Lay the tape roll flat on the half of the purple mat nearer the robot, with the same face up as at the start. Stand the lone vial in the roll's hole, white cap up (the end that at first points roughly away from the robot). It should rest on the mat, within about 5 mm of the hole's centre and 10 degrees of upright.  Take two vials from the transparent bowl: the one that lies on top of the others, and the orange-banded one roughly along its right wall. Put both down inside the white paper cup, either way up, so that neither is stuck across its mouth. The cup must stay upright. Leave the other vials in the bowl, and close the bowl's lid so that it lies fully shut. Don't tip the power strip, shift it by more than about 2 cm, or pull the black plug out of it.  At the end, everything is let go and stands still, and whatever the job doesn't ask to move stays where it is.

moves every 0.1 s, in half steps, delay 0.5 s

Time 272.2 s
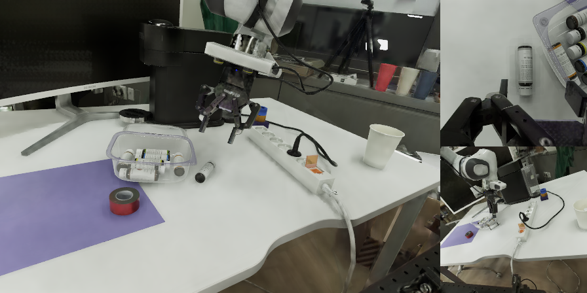C525 R504563395475591468408487536068e546425329

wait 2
R500526500500498500468
R499550499500496500468
R497550500500496500471
R496558504501496499481
R496556507503498500491
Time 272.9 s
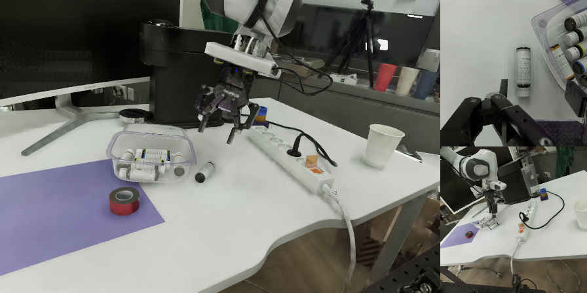C525 R503563395474591468408486536068e546425330

R496552510
R496544510
R499536510
R499530510
R499526510
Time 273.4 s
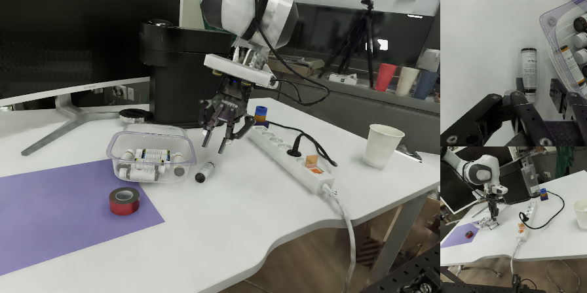C525 R503570394475590466407487534036e545428332

R499524510
R497524509
R497524509
R499520507
R499514507
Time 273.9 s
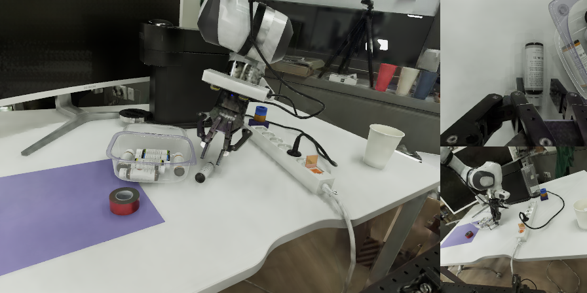C525 R503577394475590465407487533036e544433336

R500510508
R500506508
R500504508
R500504506
hold
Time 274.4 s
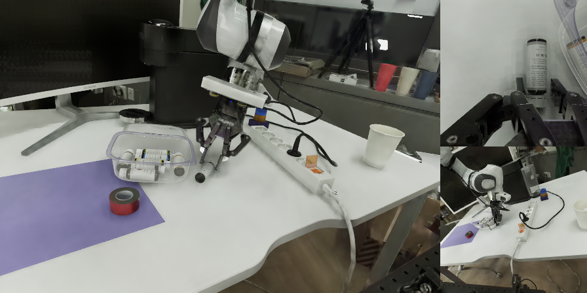C525 R503580394475590465407487533036e544435337

hold
hold
hold
hold
hold
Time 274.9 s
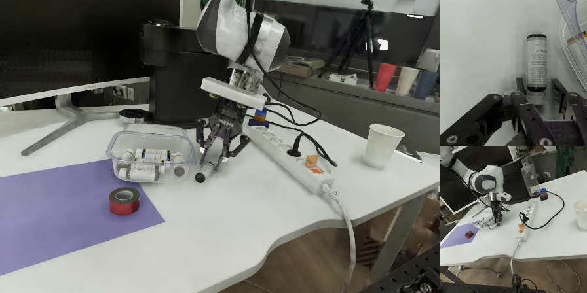C525 R503581395475591467407486533036e544435337

R500498497500498500464
R500498497500498500464
R500498497500500500466
R501498499500500500477
R501498499500500500478
R501498499500500500478
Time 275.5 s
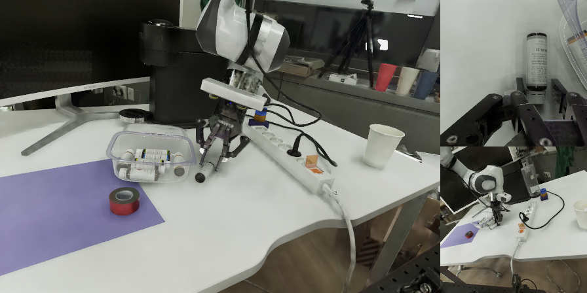C525 R503581395475591467407486533035e544436338

R501498499500500500478
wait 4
R506474503
R509450508
R512422511500500497490
R514402508
R511392497504502490490
R507390487507506484490
R496400466512510476490
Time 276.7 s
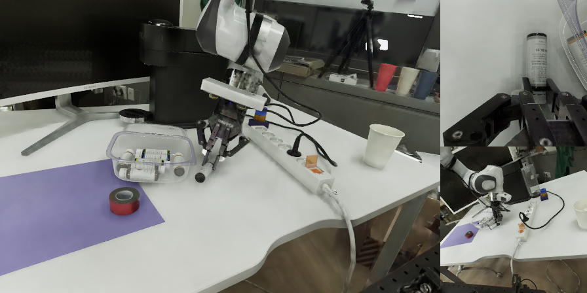C525 R503581396475591468407486533022e544435337

R483408451517512470490
R474416440524514465490
R468422437529516464490
R468424435530518462490
R471426437530520465490
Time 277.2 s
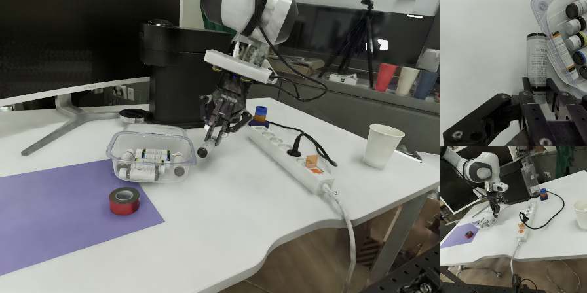C525 R503565399474592471407485534022e546427331

R470434439533522465490
R468444440536522465490
R464462439540522466490
R458476439543524466490
R456486439546524469490
